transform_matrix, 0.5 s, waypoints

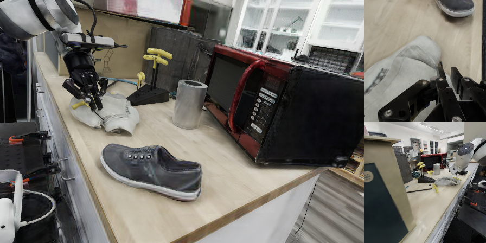R 331 -53 67, 16 -71 -69, -98 -22 0, 16. Camera 144 -657 307, 61 70 -38, 79 -59 18
matrix: 0.147 -0.976 0.158 0.331 -0.672 -0.216 -0.709 -0.053 0.726 -0.002 -0.687 0.067; gripper: 0.016

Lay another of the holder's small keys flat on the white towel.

matrix: 0.093 -0.986 0.138 0.335 -0.695 -0.164 -0.700 -0.040 0.713 -0.031 -0.701 0.107
